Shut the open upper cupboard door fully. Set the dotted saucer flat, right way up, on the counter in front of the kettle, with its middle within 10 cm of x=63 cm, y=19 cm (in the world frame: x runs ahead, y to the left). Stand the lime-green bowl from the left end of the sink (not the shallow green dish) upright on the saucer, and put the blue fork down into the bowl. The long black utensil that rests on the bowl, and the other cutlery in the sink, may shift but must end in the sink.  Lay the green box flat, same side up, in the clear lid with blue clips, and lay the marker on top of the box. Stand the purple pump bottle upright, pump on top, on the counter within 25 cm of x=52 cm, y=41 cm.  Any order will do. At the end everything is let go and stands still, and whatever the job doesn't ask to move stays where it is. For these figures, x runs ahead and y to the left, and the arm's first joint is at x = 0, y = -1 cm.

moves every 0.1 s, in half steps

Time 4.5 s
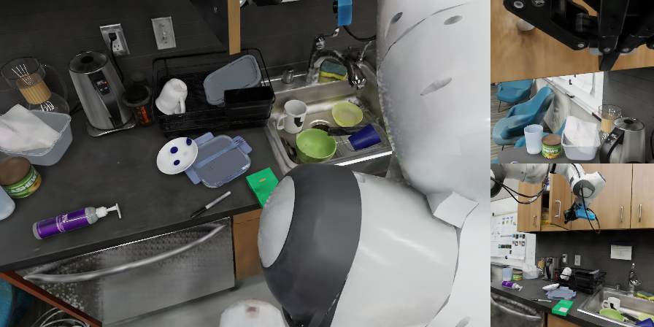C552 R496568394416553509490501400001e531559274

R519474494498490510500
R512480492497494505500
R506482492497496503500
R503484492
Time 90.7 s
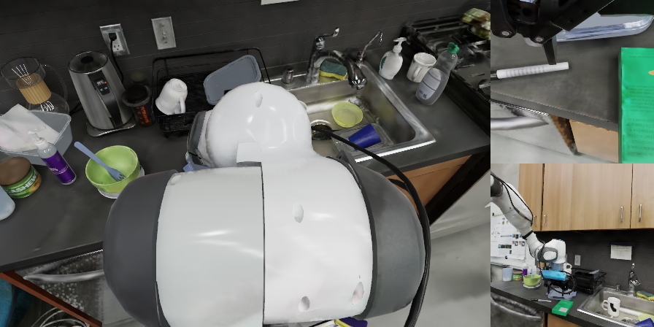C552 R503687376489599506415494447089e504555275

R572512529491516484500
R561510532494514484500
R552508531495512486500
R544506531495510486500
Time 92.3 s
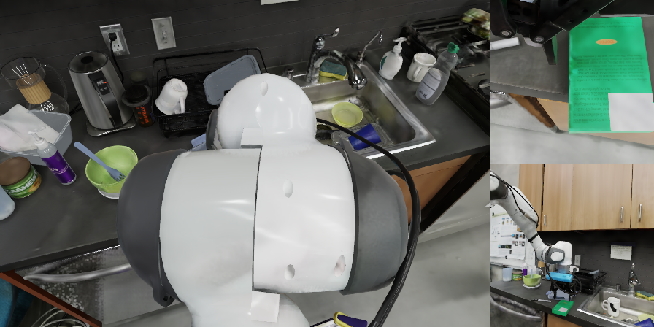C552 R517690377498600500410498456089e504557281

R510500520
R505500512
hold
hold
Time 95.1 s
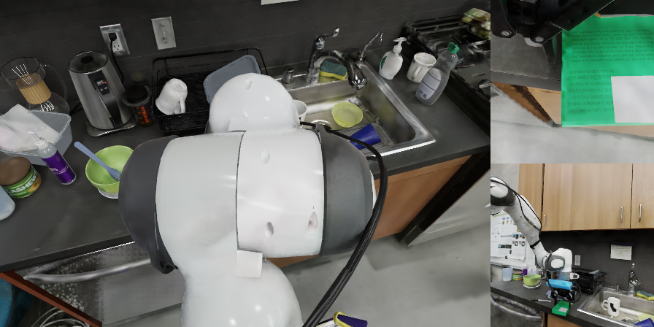C552 R517700377500600498410499457089e501560288

R502514511504498502460
R502512509504498502460
R504510504503500500460
R503508503501500499460
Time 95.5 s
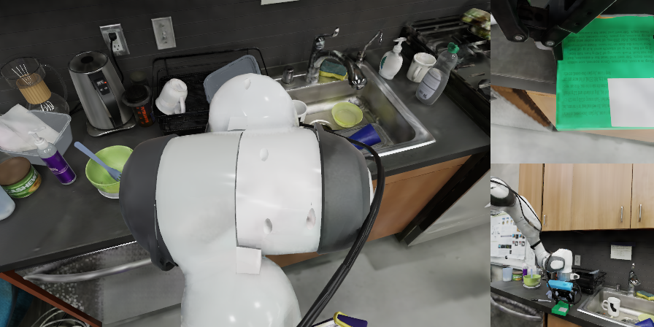C552 R517701378499600499410499457077e501560289

R504508502501500499460
R504508502501500499460
R503508500
R503508500
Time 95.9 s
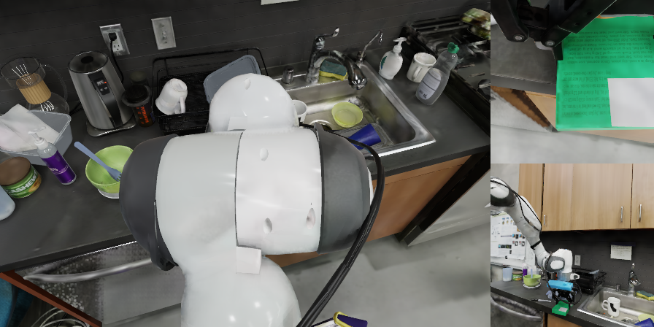C552 R518701378499600500410499457077e501560289

R503508500
R501508499
R507484496
R512458492
R515438489
R518416487
R511422485
R502436482
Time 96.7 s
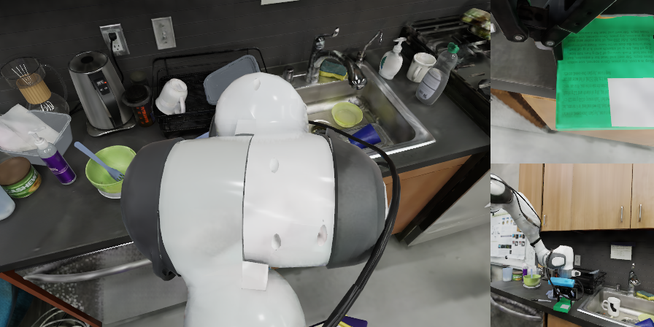C552 R520695379500600501410501456077e503559286

R498454483
R497470481
R498476480494504500490
R498476480494504500490
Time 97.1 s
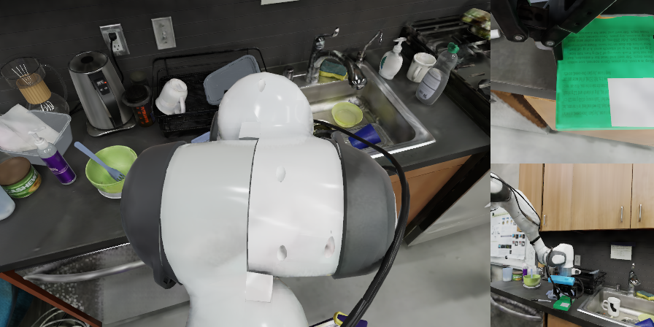C552 R520693378500600501410500456077e504558283

R498476486
R498480491
R495488494
R496496496
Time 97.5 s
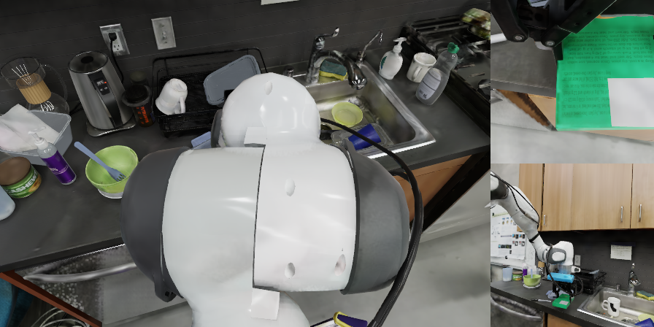C552 R520690376499600500410499457077e505557281

R499502499
R500506500
R501504504
R501504504
R503504506
R503504506
R503504506
R503504506
R503504506
R489490515501512499490
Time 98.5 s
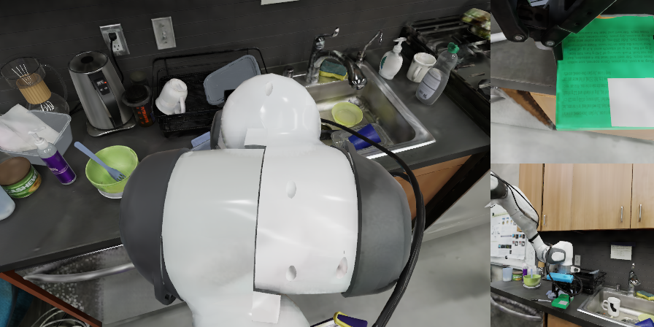C552 R519690376499600499409499458077e504556280

R476476524501524499490
R461464535501538499490
R451456541499546499490
R445458541497550500490
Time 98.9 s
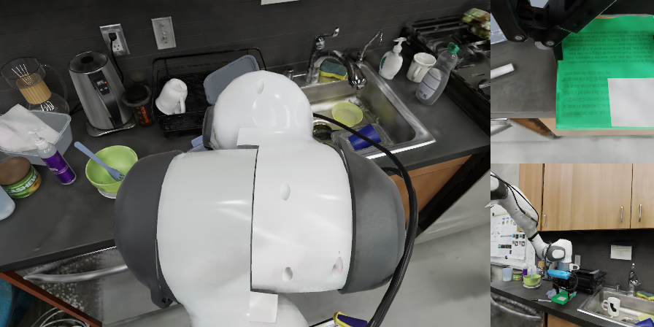C552 R514686380499600501403500475077e503557280

R445462541497552500490
R448472541497554500490
R448482541497554500490
R447492543497554500490
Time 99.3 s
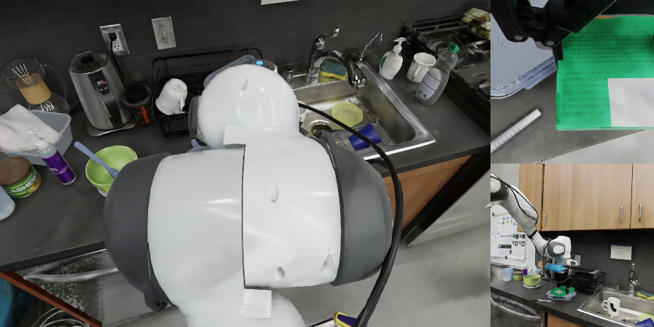C552 R507682386500600501400500501077e501557281

R444498545497554500490
R441506545497554500490
R439510546496556501490
R437516546497556503490
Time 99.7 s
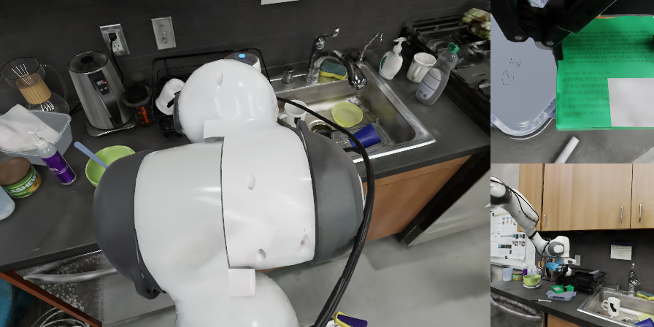C552 R500682391501600502404501528077e497559285

R438520548496556504490
R438524548496556504490
R438526548496556504490
R438528548497556503490
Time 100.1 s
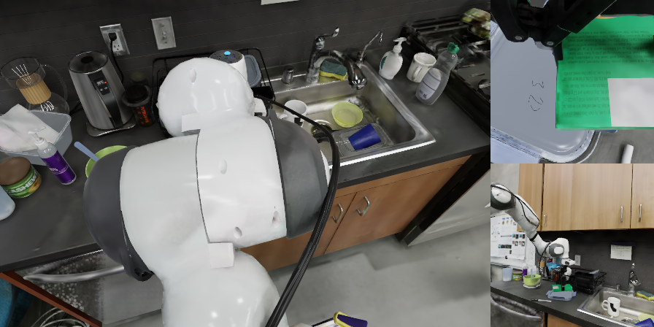C552 R493684396501600501414500551077e493562290

R435528548497556503490
R437530546497554503490
R438530545497554503490
R453542537496540504490
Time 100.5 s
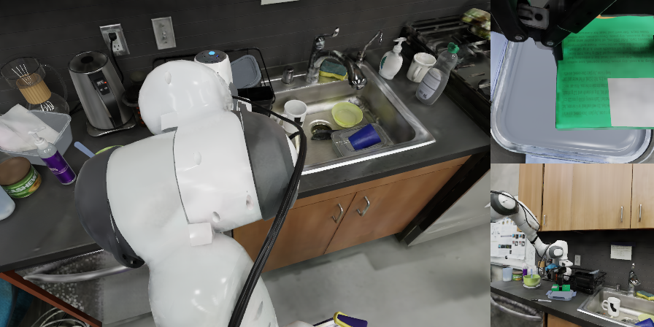C552 R484688403501600502432499574077e487567296

R467548527496528504490
R482550519496518504490
R488536514497512503490
R489528512498508504490
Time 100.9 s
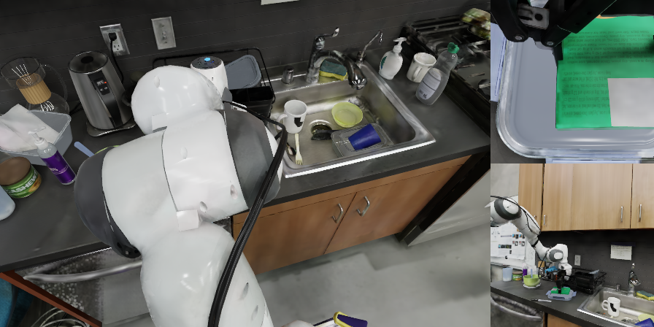C552 R482694404502600500439501579077e484571300

R489524512501504504490
R488518511
R490520509
R488522508
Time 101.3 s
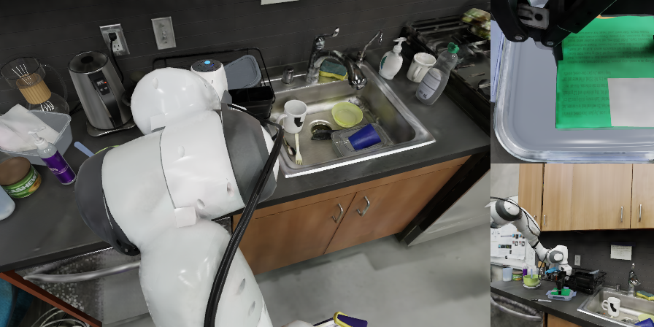C552 R482697405502600500440501580077e483572301

R488522508
R488524508
R488524508
R488522508
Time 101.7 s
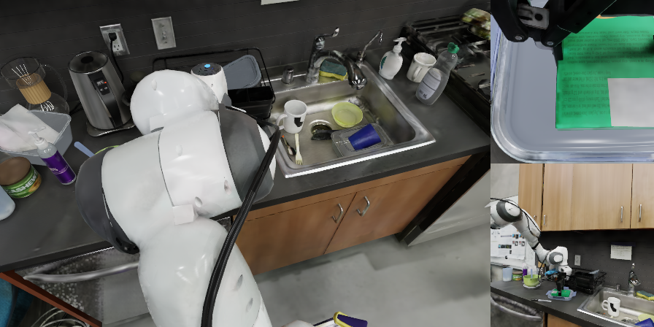C552 R482699405502600500440501580077e483573302

R490518507
R490512507500500506490
R490508507500500506490
R490506507500500506490
R488506508500500506490
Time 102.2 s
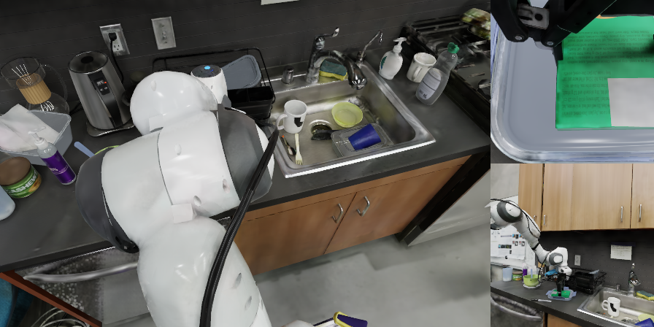C552 R482700405502600500440501580077e482573302

R490506507500500506490
R491506508
R497506505
R500504503
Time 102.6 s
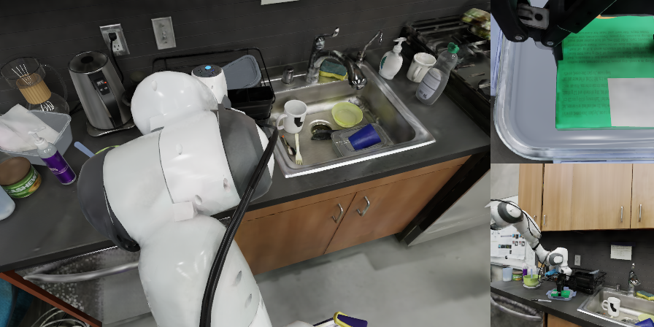C552 R480700406501600500440500580077e482574303

hold
R500504497
R500504497
R500504497
R500504497
R500504497
R500504497
R500504497
R500504497
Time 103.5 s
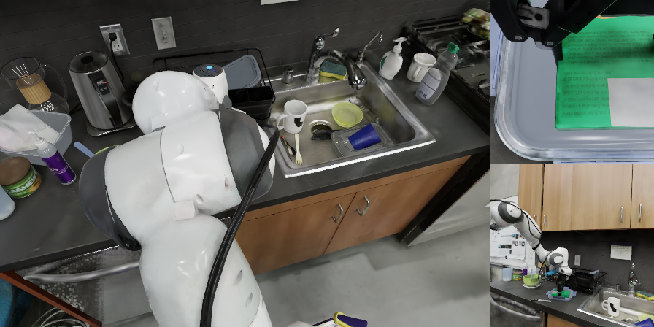C552 R480700406500600500440500580077e483574303

R500504497500500500514
R500504497500500500513
R500504497500500500513
R500500500500500500506
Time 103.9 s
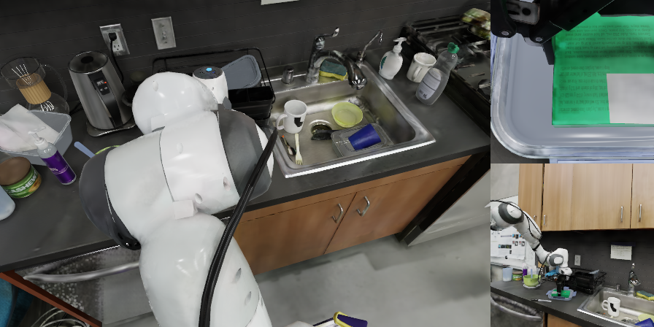C552 R480702405500600499440501580090e482575304

R500492503
R500486506
R500486506
R500486503
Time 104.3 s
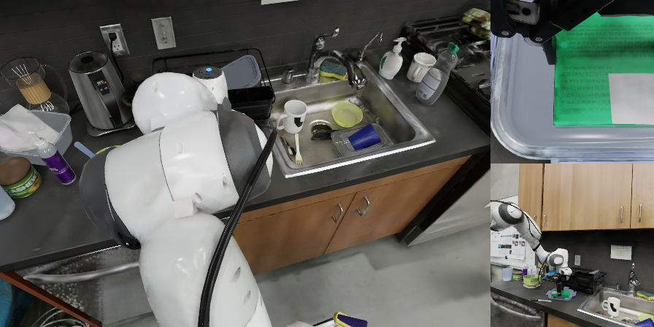C552 R480702406500600500440501580090e482575304

R500488500
R500492497
R500494497
R502484496
